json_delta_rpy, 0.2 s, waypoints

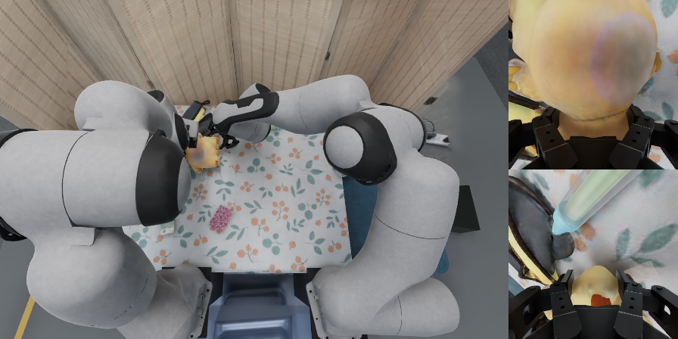R 536 178 45, -8 59 -81, -60 -68 -43, 49. L 473 290 56, 0 0 -100, -100 0 0, 71. Camera 64 8 873, 39 1 -92, 1 -100 -1

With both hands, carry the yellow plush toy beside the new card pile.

{"right": {"grip": 0.10}, "left": {"position": {"x": -1.1, "y": -2.2, "z": -0.9}, "rotation": {"roll": 0.0, "pitch": 0.1, "yaw": 0.0}, "grip": 0.36}}
